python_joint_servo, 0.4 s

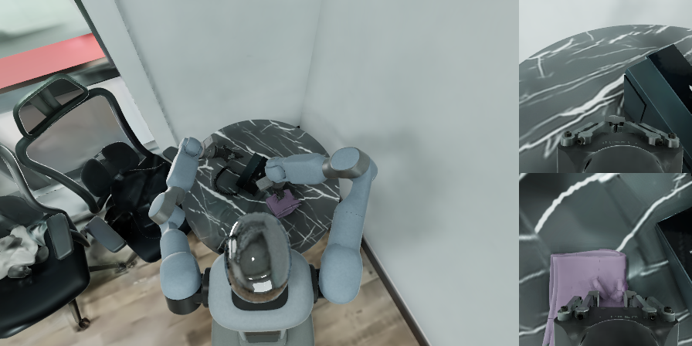R joints 39 72 -104 87 34 -27 -44, 467 -96 29, 3 -6 -100, 89 45 0, 33. L joints 1 -70 22 -32 -17 4 65, 685 73 60, 20 -74 -64, -96 -27 1, 0. Camera -113 -6 1377, 47 0 -88, -3 -100 -1
right.servo_j([0.682, 1.254, -1.822, 1.519, 0.600, -0.472, -0.763])
right.gripper.move(0.033)
left.servo_j([0.021, -1.221, 0.384, -0.559, -0.288, 0.068, 1.136])
left.gripper.move(0.000)

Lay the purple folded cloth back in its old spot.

right.servo_j([0.749, 1.233, -1.812, 1.552, 0.612, -0.471, -0.806])
right.gripper.move(0.000)
